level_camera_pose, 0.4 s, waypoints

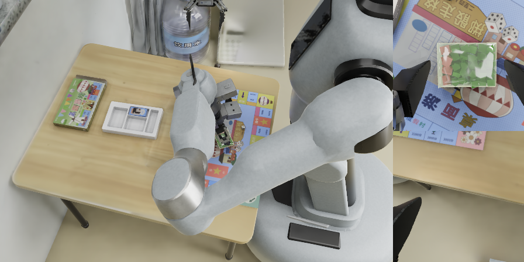R 23 956 978, -2 87 -50, -100 0 4, 98. L 82 1068 634, 30 95 9, 30 -1 -95, 74. Camera 1101, -1 86 52, 100 1 0
R506739494498587450400500504098 L520767409530595509530499405074

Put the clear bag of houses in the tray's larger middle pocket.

L520770409529595508530499405076
